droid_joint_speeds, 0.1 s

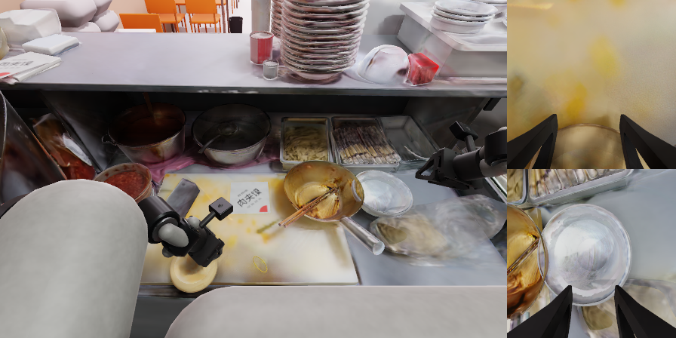R joints 3 35 33 -114 79 90 19, 479 -366 174, 48 24 -84, -11 -94 -33, 35. L joints 0 68 -33 -135 42 55 3, 362 168 40, 26 -26 -93, -68 -73 1, 52. Torso joints 683. Base. Camera 62 61 633, 70 0 -72, 0 -100 0

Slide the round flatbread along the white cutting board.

[0.00, 0.00, 0.00, 0.00, 0.00, 0.00, 0.00, 0.60, 0.17, 0.44, 0.05, -0.16, 0.11, -0.30, 0.03, 0.42, 0.000, 0.000, 0.000, 0.00]
